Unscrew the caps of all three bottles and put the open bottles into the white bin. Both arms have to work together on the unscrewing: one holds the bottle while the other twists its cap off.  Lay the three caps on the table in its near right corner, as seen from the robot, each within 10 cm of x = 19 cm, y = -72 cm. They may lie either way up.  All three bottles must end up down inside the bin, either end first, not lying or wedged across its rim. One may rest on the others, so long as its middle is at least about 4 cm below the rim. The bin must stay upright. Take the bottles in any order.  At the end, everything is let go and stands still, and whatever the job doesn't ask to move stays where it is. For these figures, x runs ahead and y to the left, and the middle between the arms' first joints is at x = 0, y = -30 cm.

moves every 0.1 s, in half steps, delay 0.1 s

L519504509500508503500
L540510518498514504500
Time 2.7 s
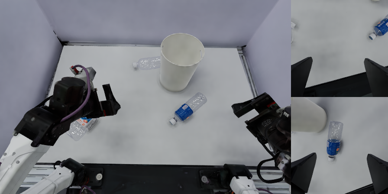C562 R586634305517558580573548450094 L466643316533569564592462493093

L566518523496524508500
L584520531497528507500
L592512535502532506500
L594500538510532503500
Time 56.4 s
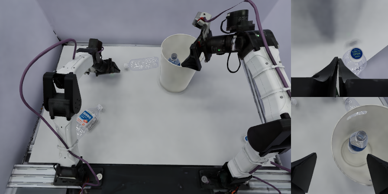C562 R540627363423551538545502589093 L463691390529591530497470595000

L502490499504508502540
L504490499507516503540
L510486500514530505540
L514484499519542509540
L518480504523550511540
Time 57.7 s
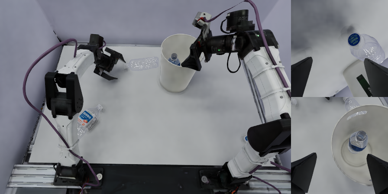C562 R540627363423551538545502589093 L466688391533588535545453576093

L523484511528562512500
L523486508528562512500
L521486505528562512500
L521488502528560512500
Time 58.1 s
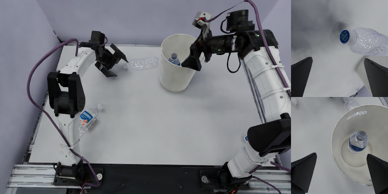C562 R540627363423551538545502589093 L468686393537585537567448552093

L521486502528560512500
L522486506528560512500
L522486506530560510500
L521486505530560510500
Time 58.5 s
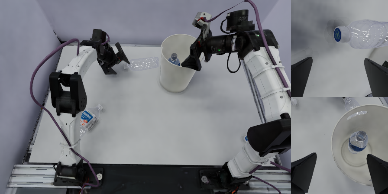C562 R540627363423551538545502589093 L470685394541583537581448528093

L521486502530560510500
L521484505531560509500
L522484506533560511500
L522486504534560510500
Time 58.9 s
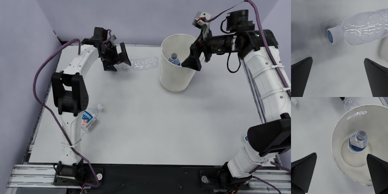C562 R540627363423551538545502589093 L471684394545581537588452501093

L522486504534560510500
L524486505534560510500
L523484508536558509500
L524482510536558509500
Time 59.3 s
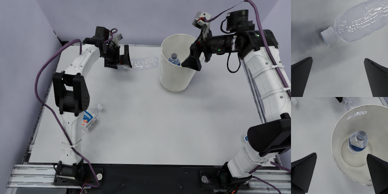C562 R540627363423551538545502589093 L473684394548580536587459473093

L525484507536558509500
L526482508539558509500
L527484507539558509500
L527482507540558508500
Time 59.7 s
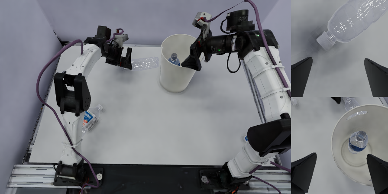C562 R540627363423551538545502589093 L474684395552578535580470449093

L529482509540558508500
L529480509542558507500
L530480508541558505500
L532480506541558505500
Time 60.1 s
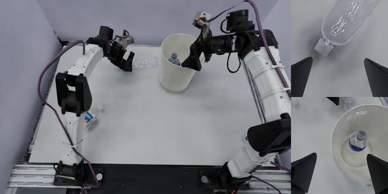C562 R540627363423551538545502589093 L476683395555576534567483428093

L532480506541558505500
L534480505542558504500
L536480506542558504500
L536478506542556504500
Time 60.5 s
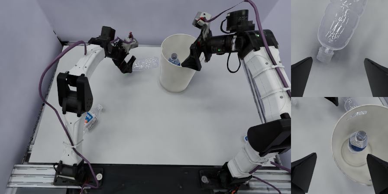C562 R540627363423551538545501589093 L478683396559574531548499413093

L537470507541554502500
L532470506536544499500
L529470506530538498500
L526470506528534497500
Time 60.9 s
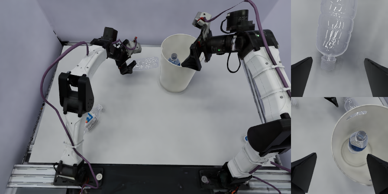C562 R540627363423551538545501589093 L481683397562573529529513405093

L525470504522526496500
L524470502518520494500
L523472501513516493500
L520472500511512492500
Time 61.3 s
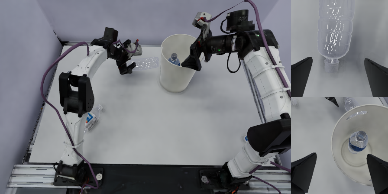C562 R540627363423551538545501589093 L482683397563572529521520404093

L519472499509510491500
L519472499509510491500
L516472498507508493500
L512474499505506494500
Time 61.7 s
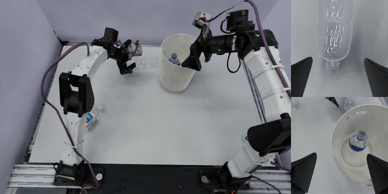C562 R540627363423551538545501589093 L483683397565570528518522404093

L507478500505504496500
L503480500
L500482503
L498488501
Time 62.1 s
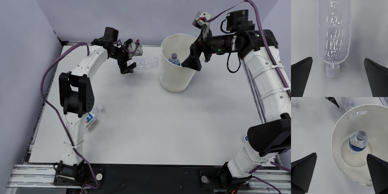C562 R540627363423551538545501589093 L484681397567569528516523404093

hold
hold
L498506501
L498506501
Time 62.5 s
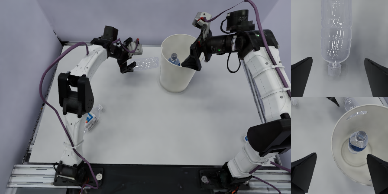C562 R540627363423551538545501589093 L484679397568568528516524404093

L498504501
L498504501
L498504501
L498504501
L498504501
L498504501
L519522513504500502500
L541540522510504503500
L547544528510504503500
L555566534508504504500
L554584540506500505500
L549588544506498505500
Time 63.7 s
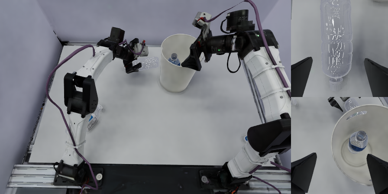C562 R540627363423551538545501589093 L493682399569566529512529405093

L543580538504496505500
L536566536502494503500
L520544528501494502500
L504532519500492503500
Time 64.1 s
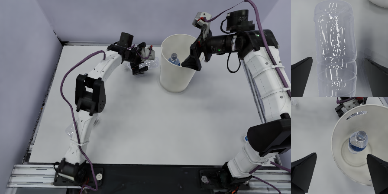C562 R540627363423551538545501589093 L501691403569566529510531405093

L495526514500492503500
L492526513500492503500
L494526512498494501500
L494526509497494502500
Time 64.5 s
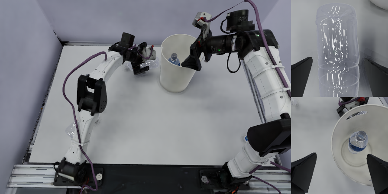C562 R540627363423551538545501589093 L501691404569566530511532406093

L495528506497496502460
L494524505497496502460
L495514504498498501460
L497506502498498501460
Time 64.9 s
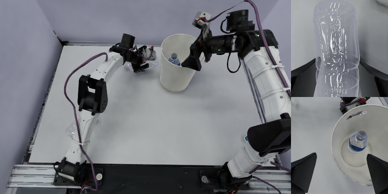C562 R540627363423551538545501589093 L501693405568567531512531406062

L496506501498500501460
L497506500498500501460
L496506495
L498506494
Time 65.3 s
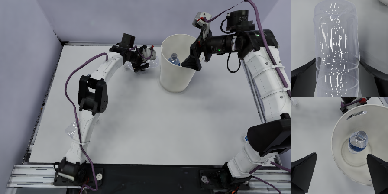C562 R540627363423551538545501589093 L501693406568566532512532406062

L494486485
L488466474
L468450459501504509490
L450434448506506518490
L441420449511508522490
R498502494494504502460 L430410454520512530490
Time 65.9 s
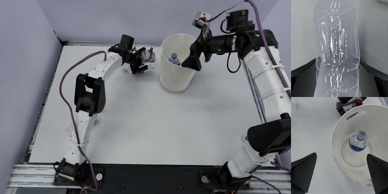C562 R540627363423551538545501589093 L498693400565570529510530405062

R493502487487508502460 L421406456526516536490
R495502486487508502469 L434418467522514531490
R495504479475518503500 L439424457522518534490
R496506471467528502500 L446430450523522538490
